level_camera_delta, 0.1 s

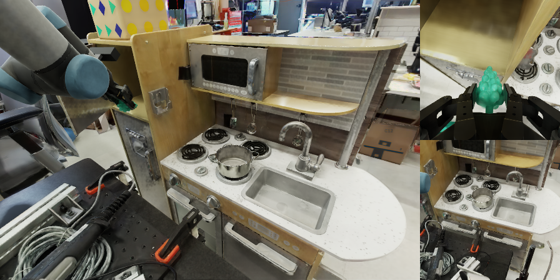R -290 246 626, 22 84 50, 93 -1 -38, 39. Camera 578, -3 54 84, 100 5 0

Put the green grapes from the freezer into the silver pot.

R565515431492500505461
